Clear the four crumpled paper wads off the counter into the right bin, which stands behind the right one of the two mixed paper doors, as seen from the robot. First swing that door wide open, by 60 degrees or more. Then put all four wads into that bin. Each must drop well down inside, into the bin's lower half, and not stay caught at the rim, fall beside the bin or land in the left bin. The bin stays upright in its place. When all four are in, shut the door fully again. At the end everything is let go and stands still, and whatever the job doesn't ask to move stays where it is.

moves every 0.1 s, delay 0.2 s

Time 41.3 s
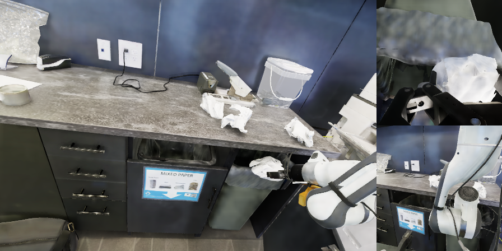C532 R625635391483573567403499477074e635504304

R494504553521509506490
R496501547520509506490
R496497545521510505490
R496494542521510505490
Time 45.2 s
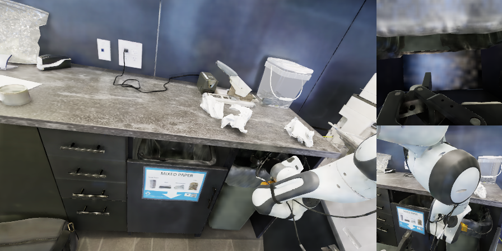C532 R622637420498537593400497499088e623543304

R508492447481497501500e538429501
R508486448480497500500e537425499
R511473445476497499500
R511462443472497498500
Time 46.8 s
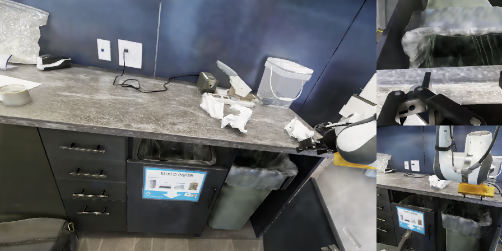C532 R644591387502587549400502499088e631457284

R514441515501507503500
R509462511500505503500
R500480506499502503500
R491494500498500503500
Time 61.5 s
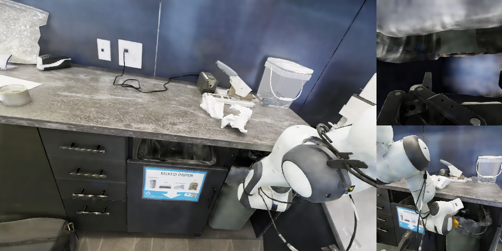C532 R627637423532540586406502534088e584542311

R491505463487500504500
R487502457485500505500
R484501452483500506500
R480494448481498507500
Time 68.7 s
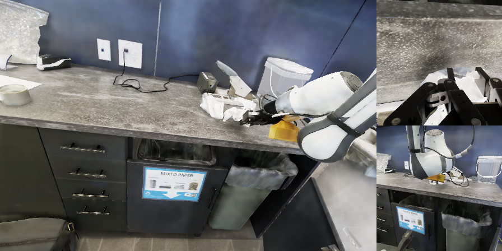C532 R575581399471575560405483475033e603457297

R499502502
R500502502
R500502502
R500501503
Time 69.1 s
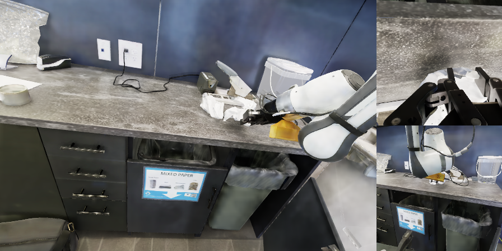C532 R574580398471575559405483476033e602456297

R500501503
R500501503
R500501503
R500501503
R509499491500505500490
R518497478499511500490
R519496475499511500490
R520490466500512500490
R524485461500514499490
R529483456500516498490
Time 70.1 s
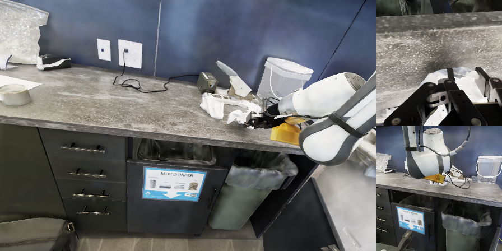C532 R578582395475576560403481484033e600455296

R523484462501512498490
R523484459501512498490
R527484458501513498490
R532484454500515498490
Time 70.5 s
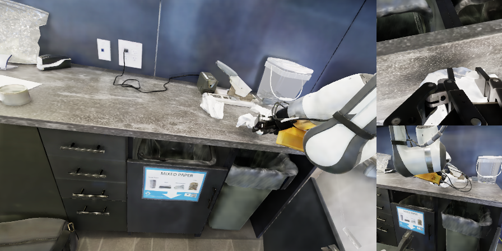C532 R585580385485577561402480500033e595449290

R526485462501512498490
R526487460500513498490
R529489458500515498490
R531491456499516497490
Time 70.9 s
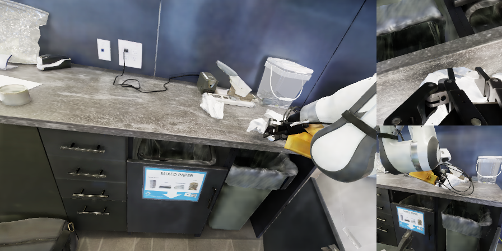C532 R592578375493579561403480515033e592444285

R531498455497517497490
R531505455496517497490
R527507460495515496490
R526517464493514496490
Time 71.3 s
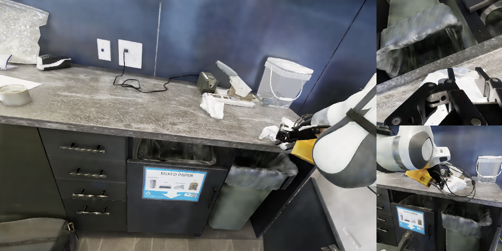C532 R600580365504581558408481533033e590442281

R524524468492514496490
R523529472491514496490
R521537478490513496490
R519543483489512495490
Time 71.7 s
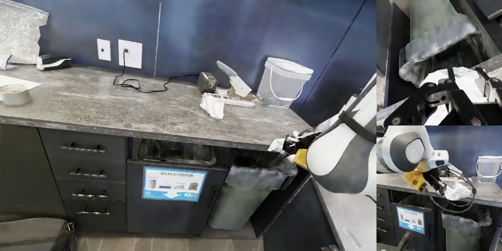C532 R605586356512585551413484548033e586442282

R518547488489512496490
R516537494492509496490
R515538501493508495490
R515541505494507494490
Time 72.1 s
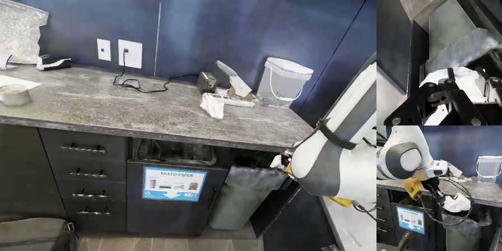C532 R607598351518590539419491557033e582448288

R515545509495506494490
R514537508496505494490
R514536516499503493490
R513535523502501492490
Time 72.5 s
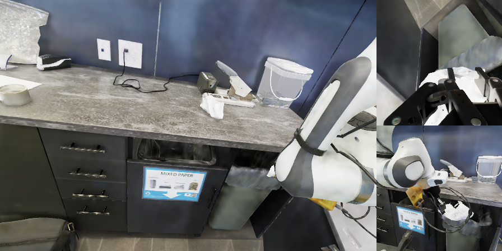C532 R608610352522592532421497561033e577457296

R512536530503499491490
R512528525504499491490
R512525531507497490490
R511522537510495489490
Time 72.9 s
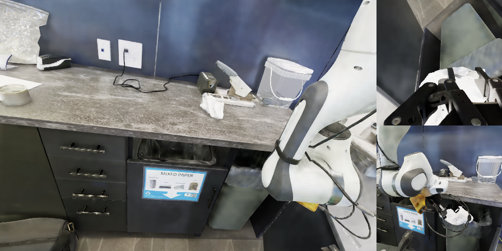C532 R608620358525591532421501561033e573467303

R511521543512494489490
R511516535511495490490e485546515
R511515537512494490490
R510514541513492489490
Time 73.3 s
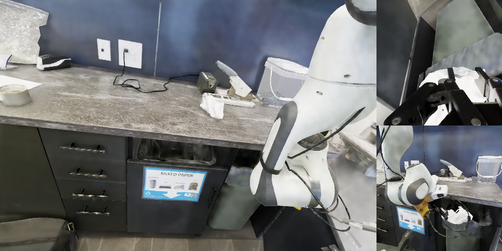C532 R608626367528588539418501557033e569478308

R509515546514490489490
R510511536511492490490
R511510538512492489490
R511508542514491488490
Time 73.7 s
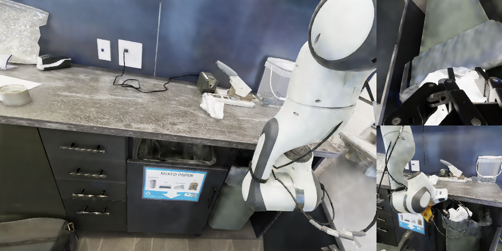C532 R607632379529581550414499551033e566491311

R510507547516489488490
R508507551517488488490
R507507552518488488490e493566499
R507506551517488488490e495565497
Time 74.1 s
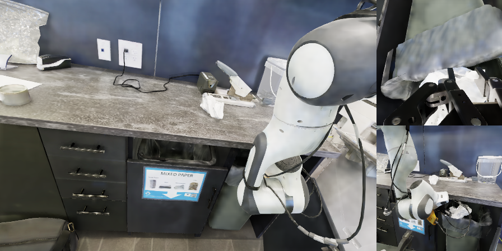C532 R607636391528573562410498544033e566504313

R505503552518487489490
R502501551519487491490
R501499547518488492490
R502498535515491493490
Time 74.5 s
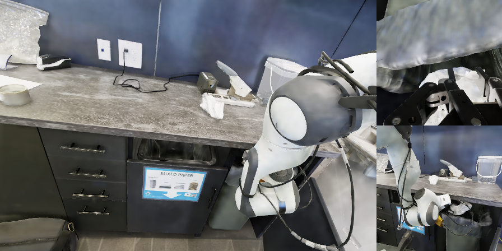C532 R608638403527564572407499536032e566517313

R502496531513492494490
R503493527512493495490
R503491526512494495490
R504491522511494496490
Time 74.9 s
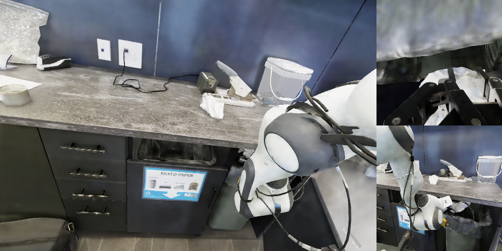C532 R607640413522555581404498527032e569529312

R504491519510495496490
R504492516510495495490
R504492514509495495490
R503492513509495495490
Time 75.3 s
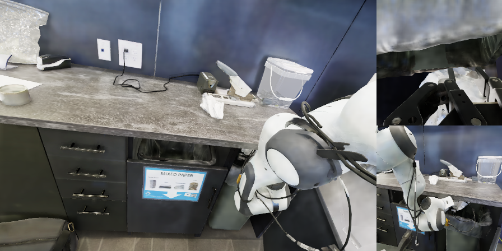C532 R606639419519550585403497524032e571535311

R504491513508496495490
R504491510508496495490e513514498
R504491507507497496490e511510499
R505491504506498495490
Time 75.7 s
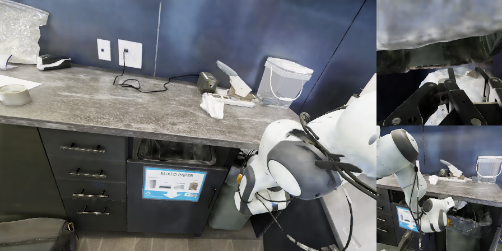C532 R606640422517547587402497521032e574539310

R504492502505498495540
R503492501504498495540
R503492500504498495540
R504494500503499496540
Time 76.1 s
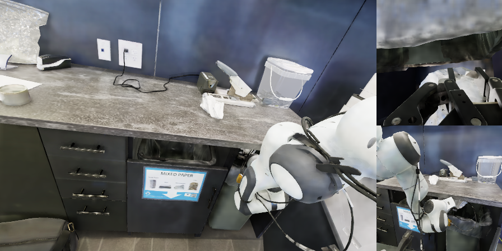C532 R606639423516544588402497520041e575540310

R504496500502500497538
R503497500501500498529
R501498500500500499519
R500499500500500499510
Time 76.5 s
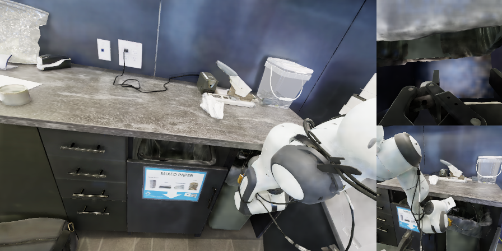C532 R607638423517542589402499519077e576541310

hold
hold
hold
hold
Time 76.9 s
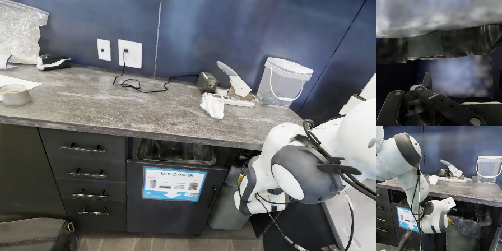C532 R608637423517541589402500519088e576541310

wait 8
R504501484495503501500
R508502469491506501500
R507500469491506501500
R507496463489507502500
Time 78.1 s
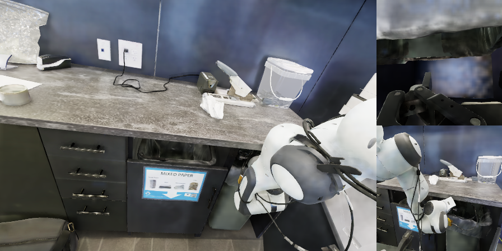C532 R608639421518543588402501520088e575539310

R507493457487508503500
R509492450485509503500
R506492458487508503500
R502489455485507505500
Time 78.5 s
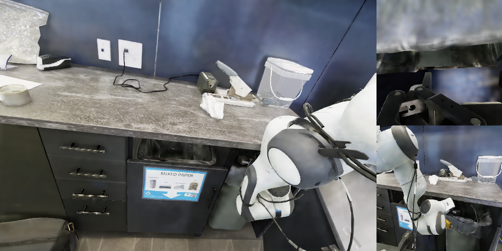C532 R611640411524551583403504525088e571532312

R499487452482506506500
R497486448480506506500
R489476443476505508500e494410501
R481467438473503510500
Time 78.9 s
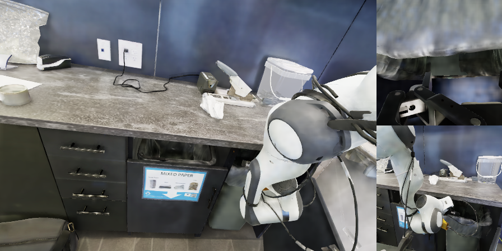C532 R612638400527560575405506529088e568518313

R469454439472501512500
R461444441471499513500
R468453453478499511500
R465449457479498512500
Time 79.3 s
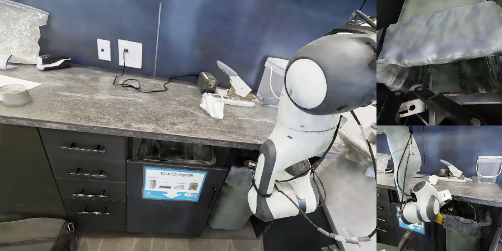C532 R606630388522577560404506527088e568496312

R463448458479497512500
R460441465479495512500
R459431474481494512500
R462425489486493511500
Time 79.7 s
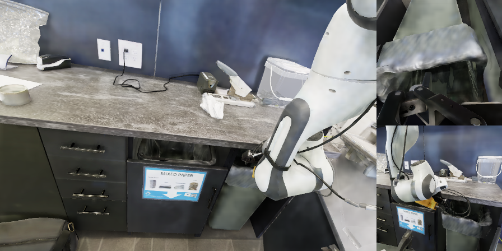C532 R594617381512589545403501523088e574471305

R468423501490492509500
R474431515495491508500
R477439526498490507500
R481457533500490506500
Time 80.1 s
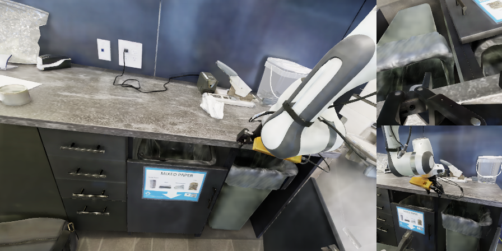C532 R580597383497593536402491517088e587453294

R485472537502490505500
R487483539503490504500
R492493528501493503500
R491498531502492504500
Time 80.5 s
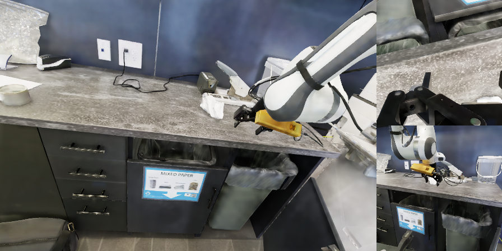C532 R572583394487591539402484506088e597449290

R489498535502492504500
R488497541503491505500
R492499534502493504500
R492499536502492505500
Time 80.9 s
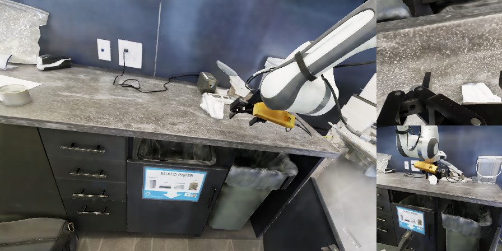C532 R568580403480589541402479497088e602453293

R490498538503491505500
R488497541503491506500
R492498535502493505500
R493500531502493504500
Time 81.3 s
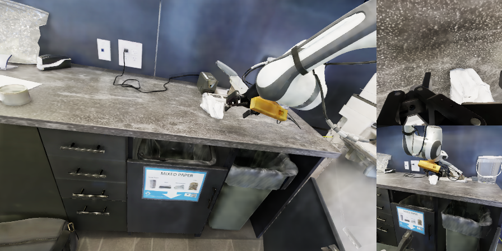C532 R564578412473586543404475489088e607458297

R494501527501494503500
R494501524501494503500
R496501522500494502500
R498501518500495502500
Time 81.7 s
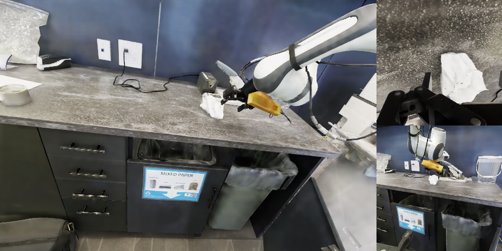C532 R561577421466583545406471483088e612465301

R500502515500496501500
R501502512500496501500
R501503511500496501500
R501503510499497500500
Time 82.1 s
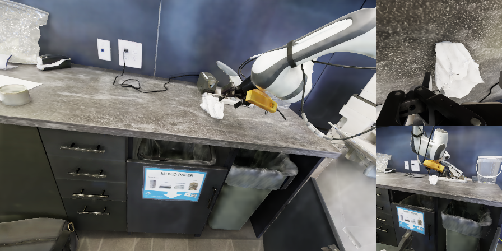C532 R558576427462581545408468478088e614470303

R501503510499497500500
R502503507
R503504504
R504504501
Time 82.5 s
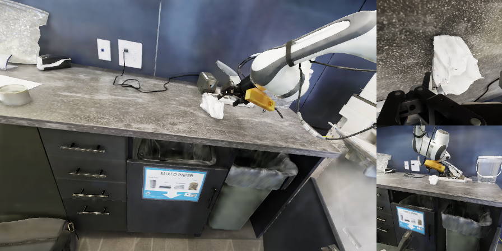C532 R557575430459580545409467476088e615472305

R504505500
R505504499
R505504499
R505503500
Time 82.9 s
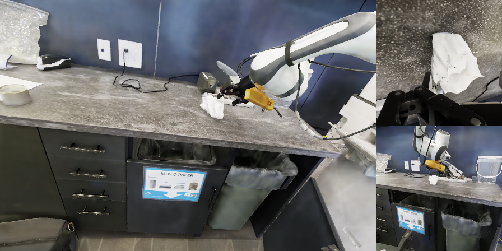C532 R557575430459580544409467476088e615473305

R503502500
hold
hold
hold
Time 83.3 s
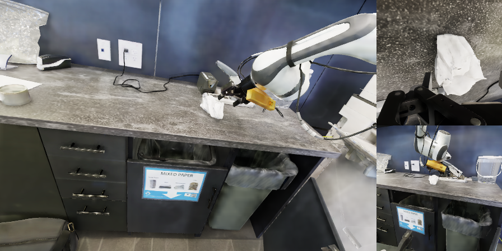C532 R558576430460581543409468474088e616473305

hold
hold
hold
hold
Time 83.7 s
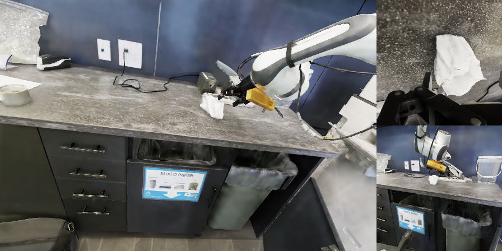C532 R558576430459581543409468475088e616474305

hold
R494512506500501500500
R488525512500502500500
R488526513
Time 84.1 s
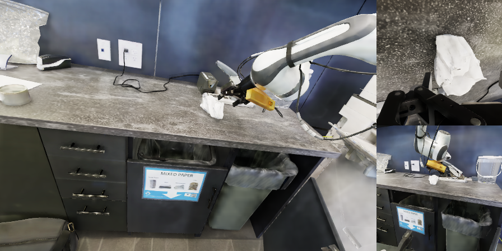C532 R558576430459581543409467475088e615475306

R485533518
R484535523502502499500
R489526521503502499500
R491522520503502499500
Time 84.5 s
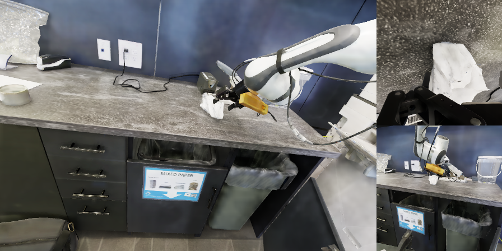C532 R553585432459581542409466477088e612480309

R493518519503502499500
R497512516503502499500
R499508512503502499500
R501504509503501499500
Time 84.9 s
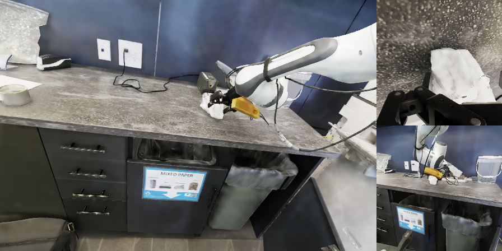C532 R550590435459581542409466477088e609486312

R502502507503501499500
R502501506503501499500
R501502505503501499500
R501501504502501499460
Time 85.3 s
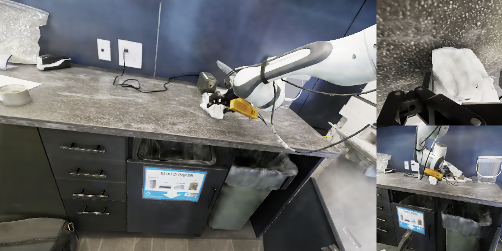C532 R550591437459581542409466478088e608488313

R500501502502501499460
R500500502501500500460
R501500501500500500460
R501500500500500500460
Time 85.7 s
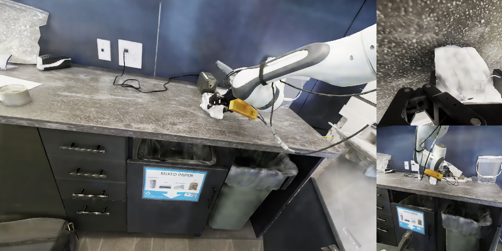C532 R550591438461580545408468477068e607488313

R501500499500500500460
R501492497500500500460
R501483495
R501472493
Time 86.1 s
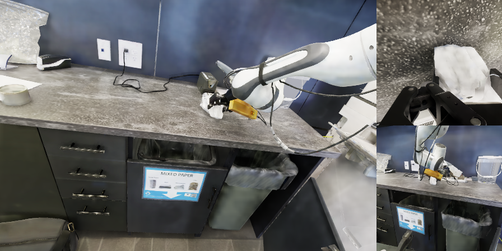C532 R550591438461580545408468477068e607488313

R501461489
R501467487
R500477484
R501488483496499500490
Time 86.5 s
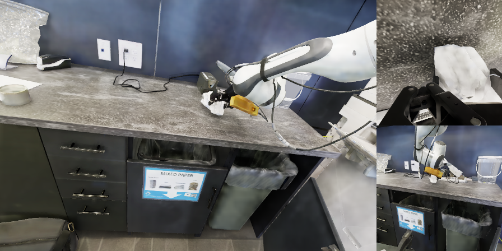C532 R551584440461579547408468477068e607485312

R500495484496499501490
R500496485496499501490
R500496486496499501490
R500495488497499500490
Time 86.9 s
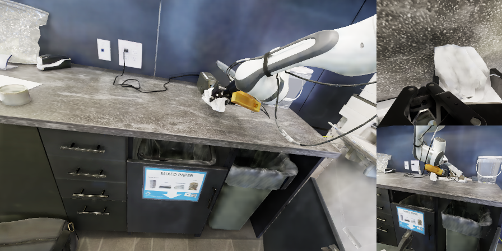C532 R551582439461579547408469477068e607482311

R500495491
R499496494
R499498497
hold
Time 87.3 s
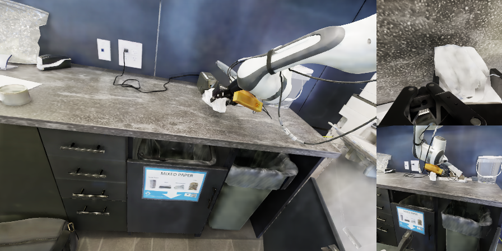C532 R551581436461580545408468478068e608480310

R500502501
R500502502
R500501503
R500501503
